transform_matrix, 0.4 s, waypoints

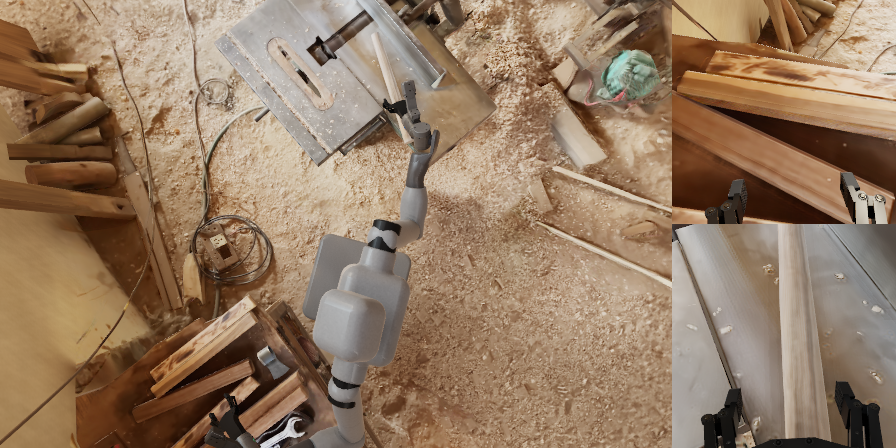R 57 -766 65, 43 -67 -60, -84 -54 0, 72. L 363 438 185, 76 -32 -57, -37 -93 2, 72. Camera 131 -154 1514, 1 -6 -100, -97 -26 0
right matrix: 0.325 -0.840 0.434 0.057 -0.509 -0.542 -0.669 -0.766 0.797 -0.003 -0.604 0.065; gripper: 0.072
left matrix: 0.531 -0.372 0.761 0.363 -0.195 -0.928 -0.318 0.438 0.824 0.020 -0.566 0.185; gripper: 0.072

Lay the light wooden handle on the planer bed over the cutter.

right matrix: 0.371 -0.844 0.387 0.038 -0.590 -0.536 -0.604 -0.766 0.717 -0.004 -0.697 0.049
